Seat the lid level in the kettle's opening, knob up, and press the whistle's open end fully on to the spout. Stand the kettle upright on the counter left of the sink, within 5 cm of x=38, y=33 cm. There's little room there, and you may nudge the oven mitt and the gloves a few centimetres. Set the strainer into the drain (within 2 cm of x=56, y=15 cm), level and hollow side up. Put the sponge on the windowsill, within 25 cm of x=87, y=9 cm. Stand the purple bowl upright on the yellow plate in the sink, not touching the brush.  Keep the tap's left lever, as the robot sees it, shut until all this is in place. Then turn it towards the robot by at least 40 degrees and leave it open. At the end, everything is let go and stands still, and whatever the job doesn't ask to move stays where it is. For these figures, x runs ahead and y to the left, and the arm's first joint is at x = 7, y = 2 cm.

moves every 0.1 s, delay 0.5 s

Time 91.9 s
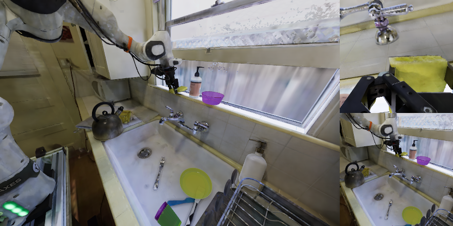C528 R506559436521597508453503588068e400473357

R498498527504497499490
R497497527504497499490
R497498527504497499490
R497498527504497499490
R498499524504497499490
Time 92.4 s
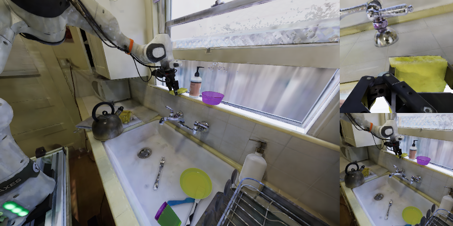C528 R506561437521598507454503589068e400474358

R500500516503498499490
R502500508
R503501502
R502501499
R501501498
R501501498
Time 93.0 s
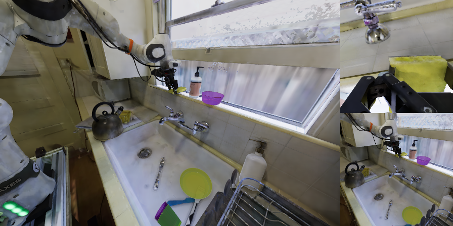C528 R505560442521597510453501588068e401475359

R500502498
R500502498
R500502498
R500502498500500500520
R500502498499500500520
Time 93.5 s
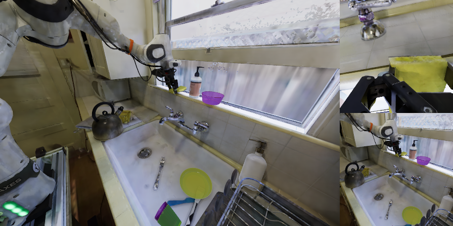C528 R506560444521597512452500588068e401476360

R500502498499500500520
R499500498500500500513
R498497500
R497496500
R497496500
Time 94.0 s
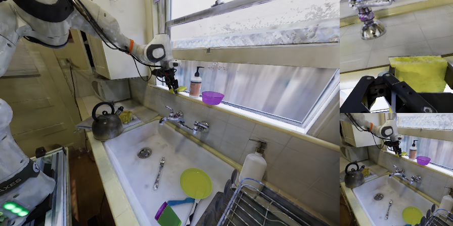C528 R506560444521597512452500588072e401476360

R497496500
R497496499
R497496499
R497496499
R497497499
R497498499
R497499498
R498500498
R498501498
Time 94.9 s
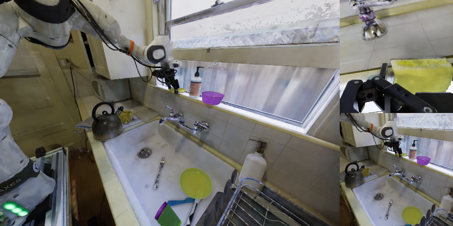C528 R507561444522597511452501588088e401477360

hold
hold
hold
hold
hold
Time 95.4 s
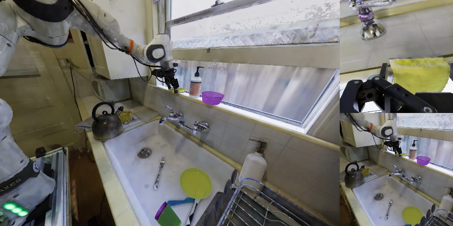C528 R506560444521597512452500588088e401476360

R497481497
R494463494
R501460482500499500500
R508464469501499501500
R514475461
R519485455501499502500
R522491455502499501500
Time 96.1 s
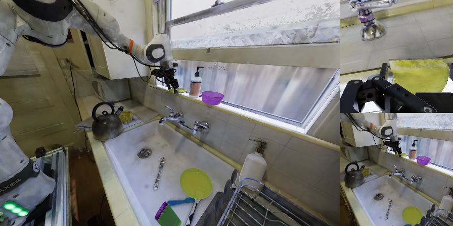C528 R506559444522597512451500587088e401475359

R524492456503499501500
R518494469503499500500
R519493471504499500464
R521492471505499500464
R525491467505498500467
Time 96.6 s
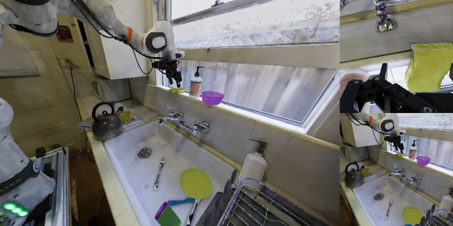C528 R511547432521597515450497587088e400468352

R521493474504499500477
R523492473505499500470
R525491473505499500479
R529491469506499500484
R524493476505500499490
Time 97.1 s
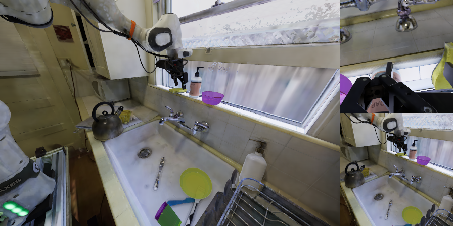C528 R518545419520596518449495586066e403464345

R526493476505500500500
R528493477505500500500
R533493475505500500500
R528494481504500500500e519504492
R532493482504500501500e523508494
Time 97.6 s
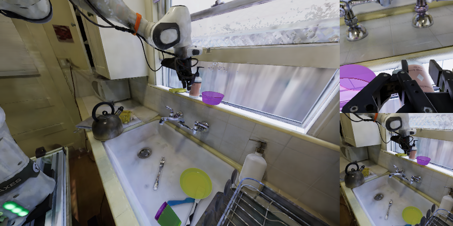C528 R525543408520595522447492585036e406462341

R535492483505500501500
R541492480505500501500
R535495485503500501500
R539498485503500502500
R543501487503500502500
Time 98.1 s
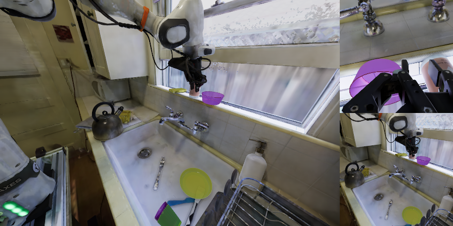C528 R534542397520594526448488584036e410462338

R547503486503500502500
R542505488
R539505490
R535505494501499501500
R532504497
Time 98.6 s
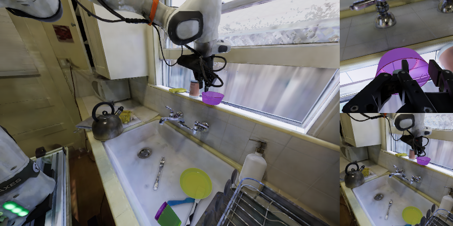C528 R544538388520593532448482584036e416464334

R530505497
R527505498501499501500
R523506499
R521506500
R519506500501499502500
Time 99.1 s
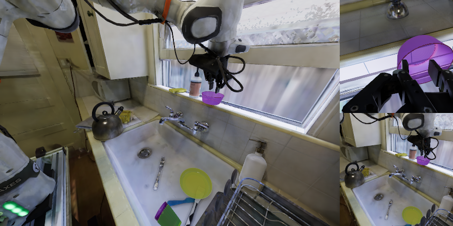C528 R555538382519592535448479583036e424469334

R518506500
R518506500
R516506501
R513507502
R511507504
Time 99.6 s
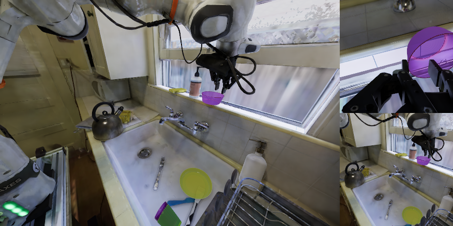C528 R560537379519591536448479583036e429473333

R509507504
R508507504
R508507504
R508505503
R508501504
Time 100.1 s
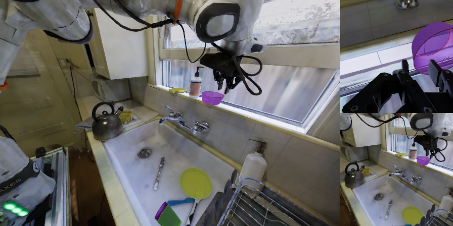C528 R563537378519591536448478583036e432475333

R506497505
R503494505
R500493503
R499495501
R498498499
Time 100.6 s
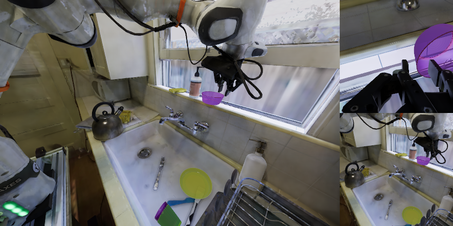C528 R564541378517592536448477582036e434478333

R498500498
R498500498
R497500498
R497500499
R497500499
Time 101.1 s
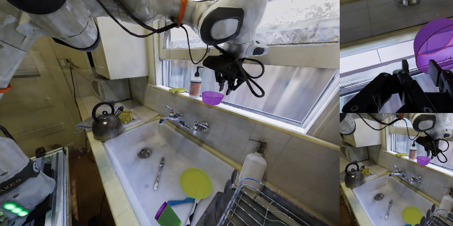C528 R566539380518591537447478582036e435479333

R497500499
R497500499
R497500499
R497500499
R498499500
R498499500
R498499501
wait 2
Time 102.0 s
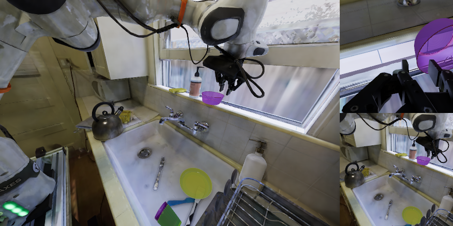C528 R566539379518591536448477582036e435479333

hold
hold
R502501499
R502500499
R501503503
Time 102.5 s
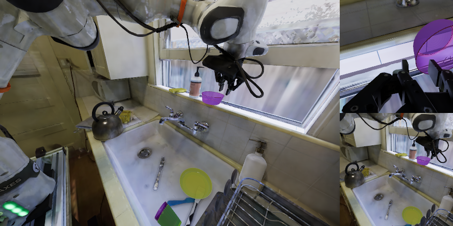C528 R565539379517591537448477582036e435479333

R500506507
R500513511
R502519513
R505523513
R508524512
R511523510
R511517507
R512515507
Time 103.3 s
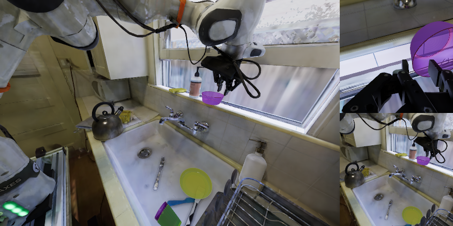C528 R564540381516592537448476582036e434479334

R511512507
R512512508
R512512508
R512513509
R512512508502501498500
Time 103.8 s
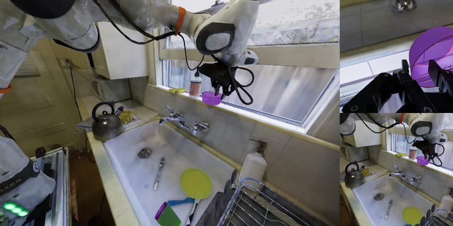C528 R563547384516592536448477582036e435480336

R512509508502501498500
R512507506
R511505505
R511504505
R511503505502501498464
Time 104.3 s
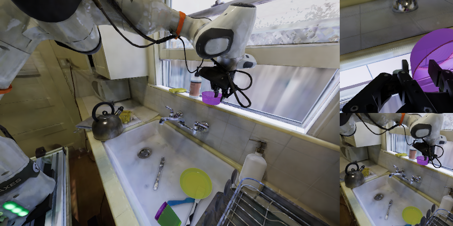C528 R563550385516592536448477582036e435482336

R511503505502501498464
R510504504501501498467
R508503503500500499477
R506501502500500499486
R504499501500500500495
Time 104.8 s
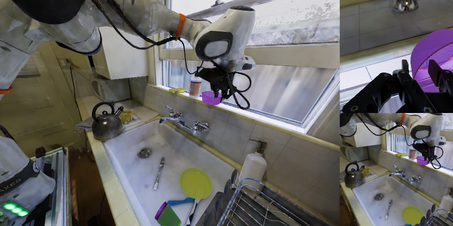C528 R564551385516592536448477582034e435482337

R502500500
hold
hold
hold
hold
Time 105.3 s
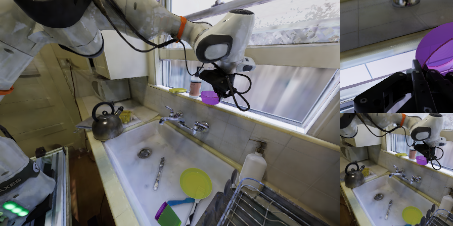C528 R566552387518591537448477582004e436484337

R498500500
R498500500
R498500500
R498500500
hold
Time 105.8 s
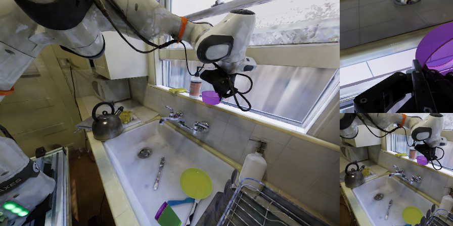C528 R567552386518591537448477582004e437485337

hold
hold
hold
R496489492
R492479484500501499496
R487478470500503499496
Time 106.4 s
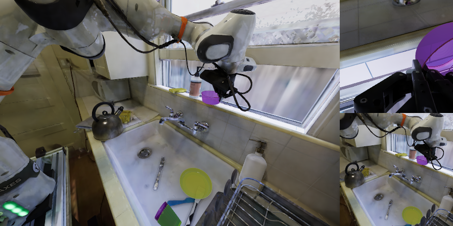C528 R566552387518591537449477582004e437484336

R482480458501504499496
R476485449501505499496
R476491460500503499496
R474497461500503498496
R474501460500503497496
R474503454499504497496
R476502462499503497496
R475504460499503497496
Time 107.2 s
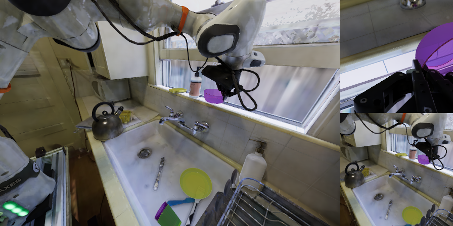C528 R566547376520591537453476585004e434479334

R475507458499503497496
R475510453498504496496
R477508463498503497496
R477511463498503497496
R478514463498503496496
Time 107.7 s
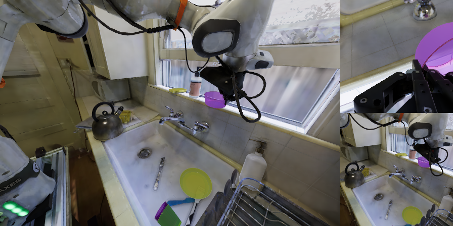C528 R562547362523590536458476587004e428471330

R478519457498504496496
R480515466498503497496
R480518467498503497496
R482521469499503496496
R482526465498504495496
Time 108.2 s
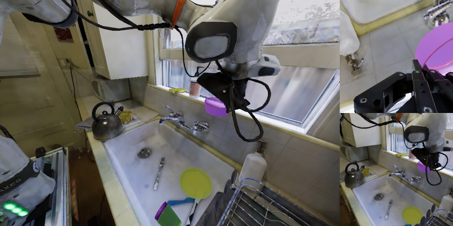C528 R559552349526591533463477590004e425466327

R483521472499503496496
R483525473498503497496
R484528475498504496496
R485534473498504496496e499497493
R487528478498503496496e499497494
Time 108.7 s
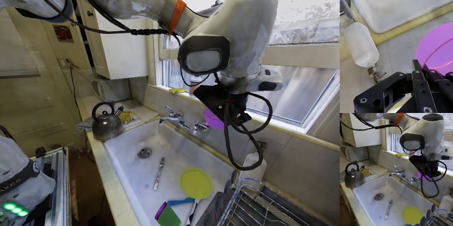C528 R556560337530591529468481593004e424465326

R487533482497503497496
R488537485497503497496
R487544487496504497496
R489536488496503498496
R489538490496503498496
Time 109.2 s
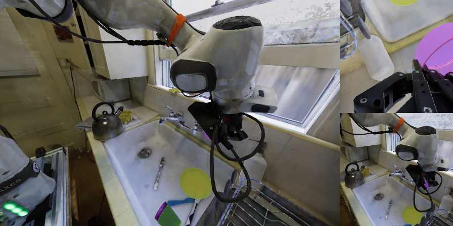C528 R553571329532591526473483595004e424465326

R489538493497503498496
R487543494497503498496
R489533493496502498496
R488535494496502498496
R489537496496502498496
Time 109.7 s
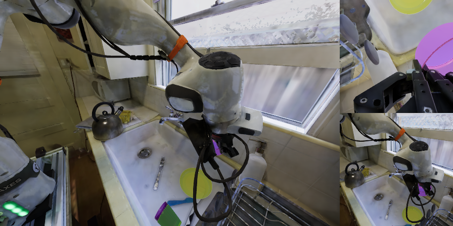C528 R550585326533592523477485596004e428469327

R488541498497503499496
R490532496497502499496
R492534495496502499496
R494535496497502498496
R495540497497503498496e516520501
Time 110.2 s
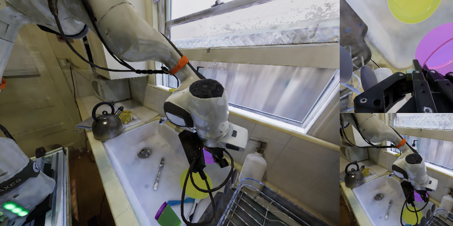C528 R547599328533592521481485597004e432474330

R496532495497502498496
R497535493496502498496
R498536493497502498496
R497541494497502498496
R498532492496501498496
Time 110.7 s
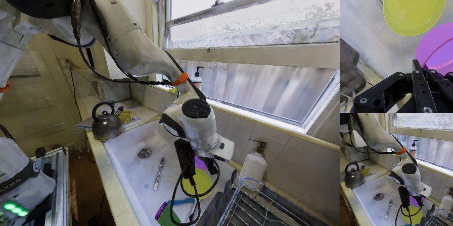C528 R543613331532592521485483597004e436480332

R498535490496502499496
R499537490496502499496
R498542491496502498496
R499533490496501498496
R500535489495501498496
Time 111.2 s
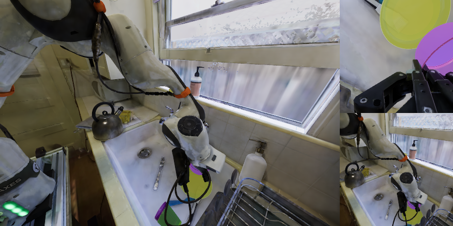C528 R541628333531593521488482598004e442489333

R501533488495501498496
R502529489495500497496
R502527488495500497496
R502524488495499497496
R502521488495499497496
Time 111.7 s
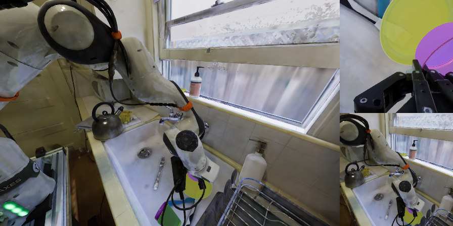C528 R539641333530593521492481598004e447498333

R501517488495499497496
R501514488495499498496
R501511488494499498496
R500509489494499498496
R500508489494500498496
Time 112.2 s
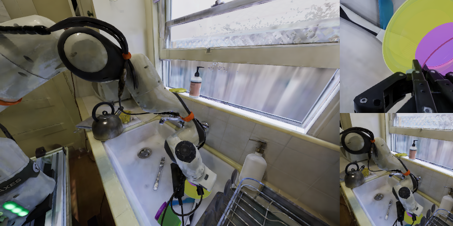C528 R539651333530593521493480598004e450506333

R499508489495500498496
R499507488495500498496
R499504488495500498496
R499501488495499498496
R499499488495499497496
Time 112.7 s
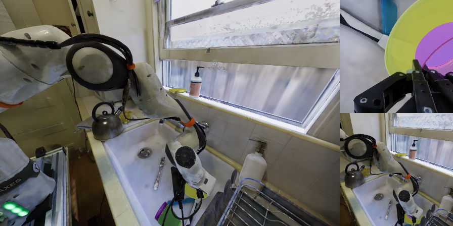C528 R540657333530593521492481598004e451511333

R499498488495499498496
R498498488494499498496
R497498490495499499496
R496499494497499499496
R496499497
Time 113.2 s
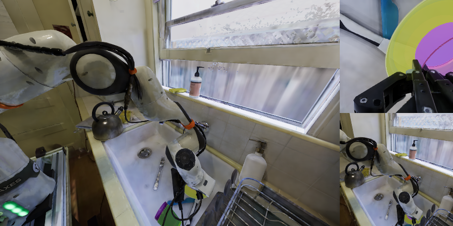C528 R540659333531593521493480598004e452514333

R496499498
R497499499
R497499499
R497499499
R497498499
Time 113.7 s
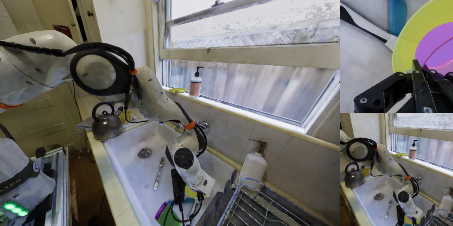C528 R541659331533593517492485598004e452514333

R497498499
R498498499
R498498500
R499498501
R500498501
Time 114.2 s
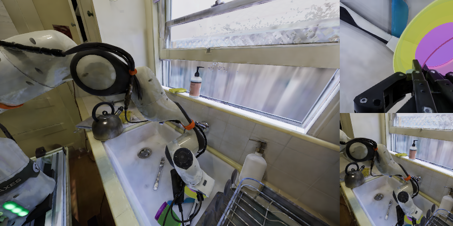C528 R540659330533593517491485599004e452514333

R501498502
R501498502
R501498502
R501498502
R501499501
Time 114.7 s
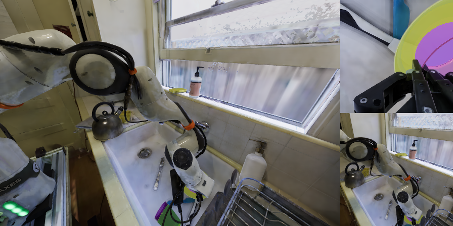C528 R539659330532593517492485599004e452513332

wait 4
R500500500500500500526
R500500500500500500526
R500500500500500500524
R500500500500500500515
R500500500500500500506
hold
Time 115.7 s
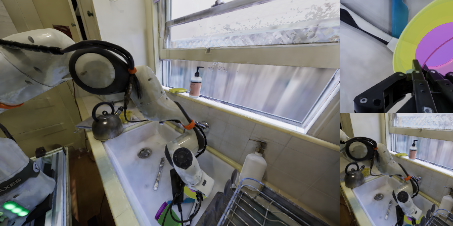C528 R540659330532593517491485599005e452513332

hold
hold
hold
hold
hold
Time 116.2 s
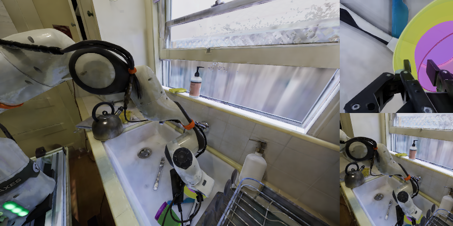C528 R540659330532593517491485599030e451511332

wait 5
R494482499
R488464497
R483444507499497501500
R481430519498494501500
R478424530497491501500
R475423537497491502500
R472425539497491503500
R472428538497491504500
R472430537497492504489
R474430535497492504489
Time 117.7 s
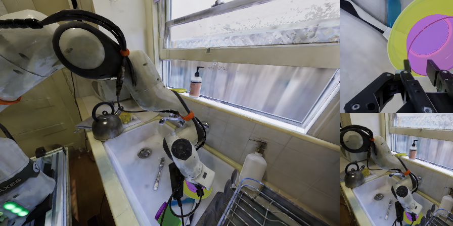C528 R538645332533593518488486598030e448501333

R474431535498492504474
R475430536498492504482
R475431538498492503483
R475432540497492503493
R474435544497492503500
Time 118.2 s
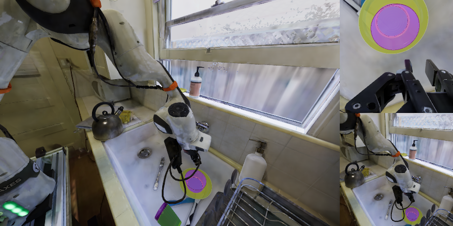C528 R532616349529594518473490596019e431479337

R473437546497492502500
R473442550497492502500
R473447554497492501500
R476458551497493501500
R480468547496494500500
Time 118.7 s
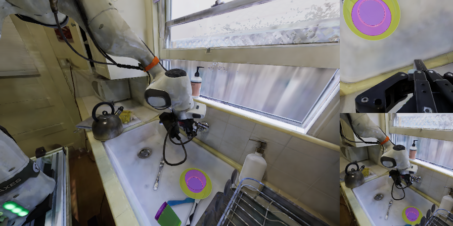C528 R524591365524595519461491592000e415465337

R484475543496495499500
R493481532496498499500
R494485533496498499500
R495486537496497499500e497504510
R493487543496497498500e498505513
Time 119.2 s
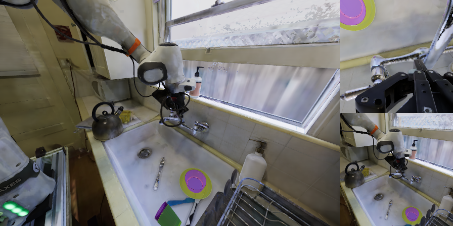C528 R513574385520596520449492586000e404458333

R496488537496498498500
R495492540496498498500
R495495542496497498500
R495497546496497498500
R498499541496498498500
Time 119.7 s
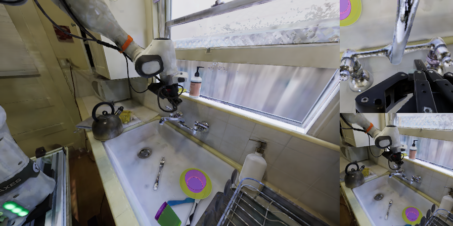C528 R507571396518596520444494583000e401457334

R501501538495499497500
R503503533495499497500
R504503530495500497500
R504502528495500497500
R505502525496500497500
